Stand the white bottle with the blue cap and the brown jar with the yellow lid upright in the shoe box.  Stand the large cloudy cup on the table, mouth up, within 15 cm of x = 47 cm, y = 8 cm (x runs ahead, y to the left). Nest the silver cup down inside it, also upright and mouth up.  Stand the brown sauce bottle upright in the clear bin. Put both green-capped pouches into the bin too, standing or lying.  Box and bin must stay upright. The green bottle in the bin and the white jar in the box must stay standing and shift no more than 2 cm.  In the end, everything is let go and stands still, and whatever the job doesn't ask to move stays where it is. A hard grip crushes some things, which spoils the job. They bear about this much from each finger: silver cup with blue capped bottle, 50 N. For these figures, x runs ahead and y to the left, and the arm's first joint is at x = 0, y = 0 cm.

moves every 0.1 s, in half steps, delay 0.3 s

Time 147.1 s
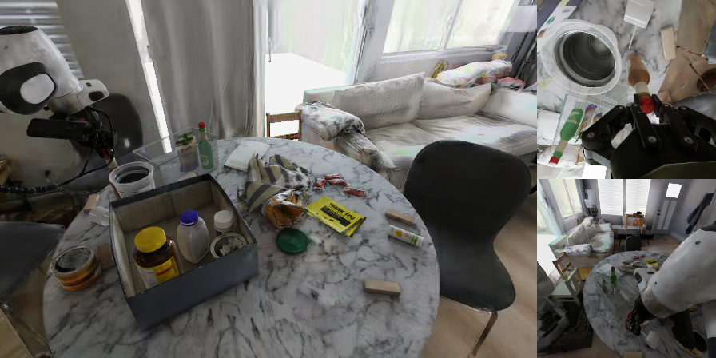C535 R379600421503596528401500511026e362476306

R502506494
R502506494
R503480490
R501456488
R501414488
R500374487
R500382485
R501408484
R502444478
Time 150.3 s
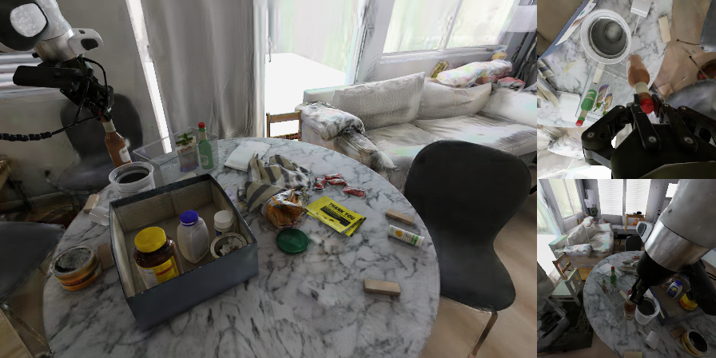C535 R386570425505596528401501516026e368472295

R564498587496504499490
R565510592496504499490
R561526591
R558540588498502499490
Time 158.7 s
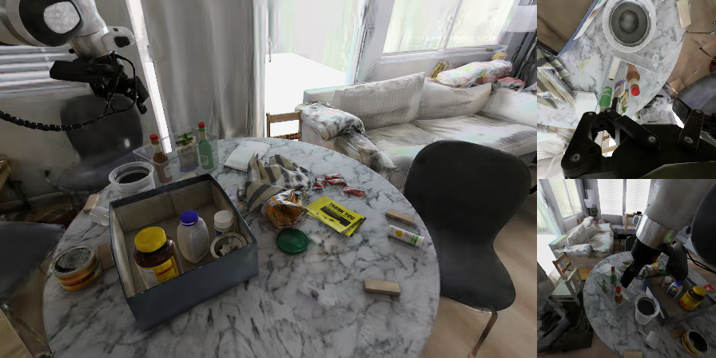C535 R402571430507596526403500525088e367475303

R503498505
R503498505
R501500502
hold
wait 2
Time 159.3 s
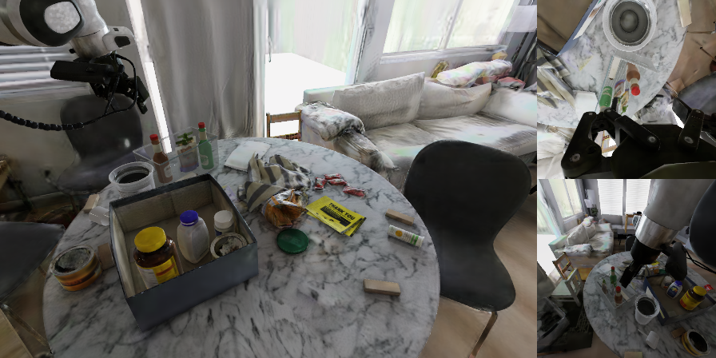C535 R402571431507596526403501525088e366475304

hold
hold
hold
hold
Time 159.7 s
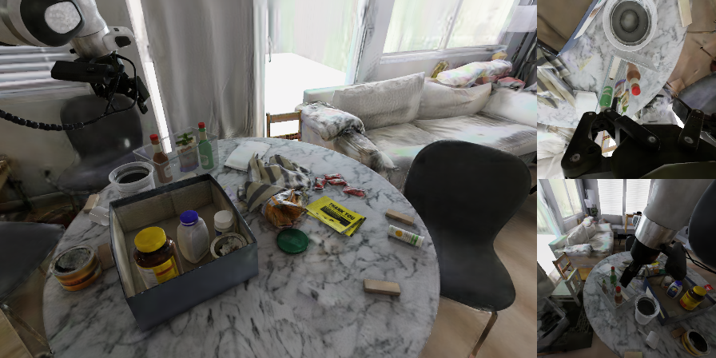C535 R402571431507596526403501525088e366475304

hold
hold
hold
hold
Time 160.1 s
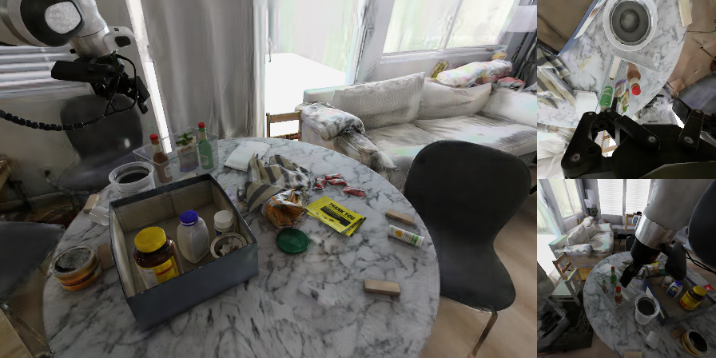C535 R402571431507596526403501525088e366475304

hold
hold
hold
hold
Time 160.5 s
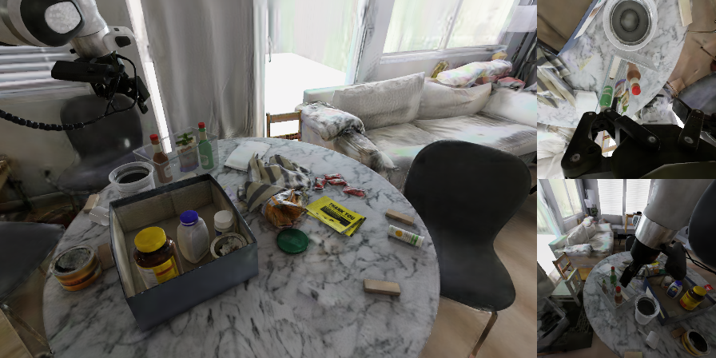C535 R402571431507596526403501525088e366475304

done
